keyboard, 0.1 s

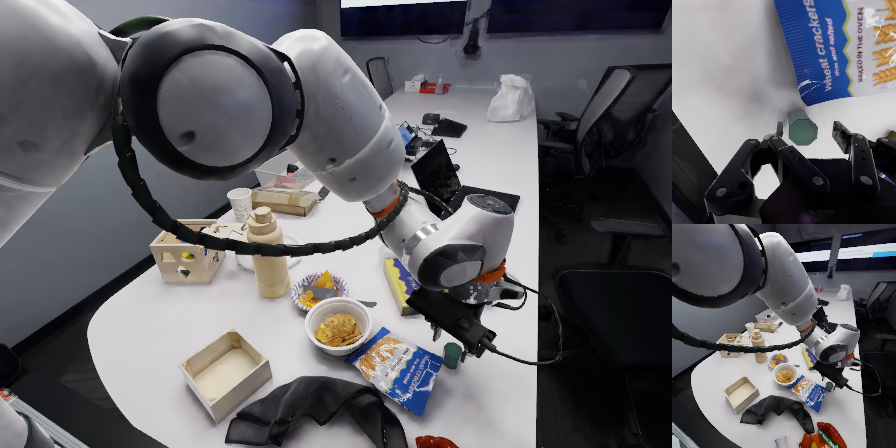R 212 592 449, -3 100 1, -65 -3 76, 63. Camera 645, -2 53 85, 100 5 0

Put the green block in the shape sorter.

> f2
